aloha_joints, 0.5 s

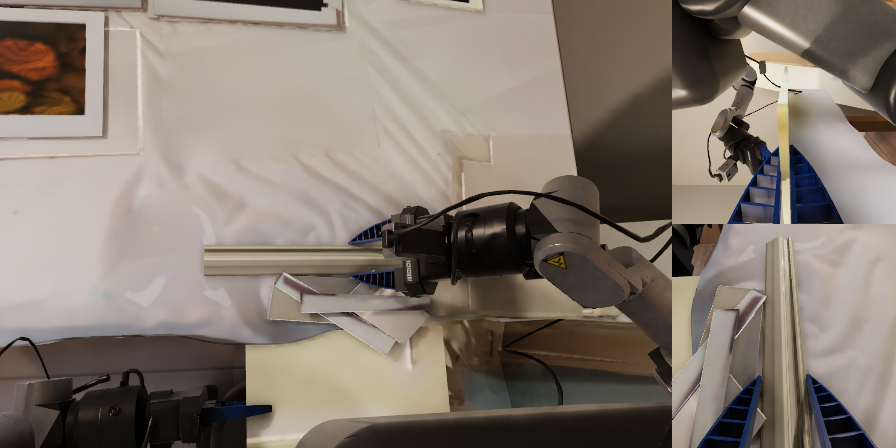R joints -22 -39 38 -121 117 -65 52, 247 23 11, 1 70 -72, 100 -1 0, 44. L joints -16 63 -98 -71 -167 83 4, 48 167 -9, 4 -100 1, 0 -1 -100, 7. Camera 146 192 703, 21 -19 -96, -4 -98 18
[-0.278, 1.104, -1.712, -1.236, -2.916, 1.455, 0.077, 0.07, -0.381, -0.688, 0.669, -2.120, 2.050, -1.140, 0.914, 0.43]

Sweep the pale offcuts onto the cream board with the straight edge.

[-0.278, 1.104, -1.712, -1.236, -2.916, 1.455, 0.077, 0.00, -0.229, -0.724, 0.725, -2.314, 2.191, -1.130, 0.994, 0.00]
